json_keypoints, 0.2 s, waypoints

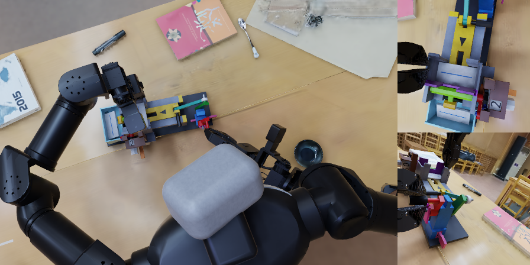R 283 -81 120, 78 46 -42, -9 -59 -80, 15. L 455 90 134, 5 -8 -100, 0 100 -8, 3. Camera 96 24 1403, 15 -6 -99, -35 -94 0
{"right": {"points": [188.9, -135.7, 170.3, 284.6, -70.7, 133.9, 281.5, -91.3, 105.7]}, "left": {"points": [449.5, 100.0, 253.2, 455.0, 101.9, 132.8, 455.0, 78.8, 134.7]}}

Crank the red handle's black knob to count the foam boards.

{"right": {"points": [190.3, -122.0, 172.3, 285.1, -60.2, 130.9, 283.5, -71.9, 114.7]}, "left": {"points": [446.3, 101.5, 245.2, 450.3, 104.5, 124.8, 450.2, 82.1, 126.3]}}
